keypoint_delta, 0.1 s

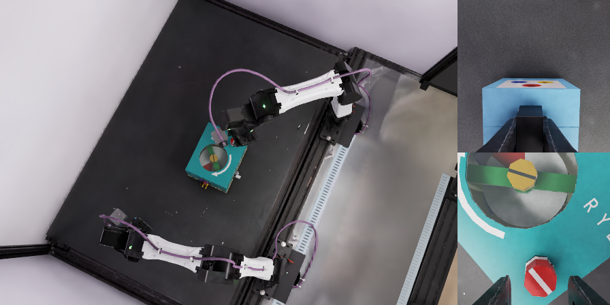R 22 1193 314, -31 94 -16, -46 0 89, 35. L -317 1292 21, -27 94 22, 64 0 76, 14. Camera 1369, 0 98 22, 100 0 0

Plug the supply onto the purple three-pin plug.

R500500500 L502484499493500490511500511
